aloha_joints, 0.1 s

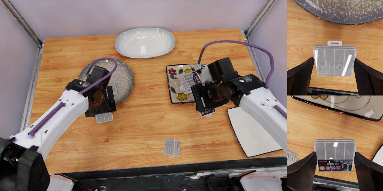R joints 18 90 70 -51 -1 0, 304 -209 121, 31 11 -94, 32 -95 -1, 65. L joints -21 94 67 -50 -9 -32, 294 203 84, 25 7 -97, 21 -98 -2, 66. Camera 50 43 795, 40 -1 -91, -2 -100 0
[-0.365, 1.644, 1.178, -0.881, -0.163, -0.553, 0.75, 0.307, 1.564, 1.226, -0.893, -0.018, -0.008, 0.75]

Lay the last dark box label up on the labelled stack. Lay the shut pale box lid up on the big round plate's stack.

[-0.323, 1.776, 1.379, -0.946, -0.136, -0.526, 0.58, 0.284, 1.714, 1.459, -0.986, -0.024, -0.037, 0.58]
